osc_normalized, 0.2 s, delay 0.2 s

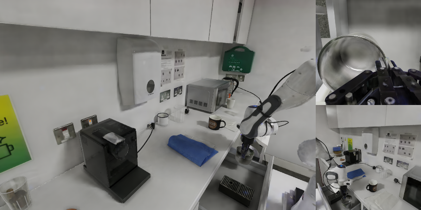R 323 -177 -51, 0 -2 -100, -3 100 -2, 5. Camera 230 783 594, 60 -72 -35, -76 -64 0

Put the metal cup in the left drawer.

[-0.003, 0.014, -0.102, -0.008, 0.004, -0.002, 1.00]
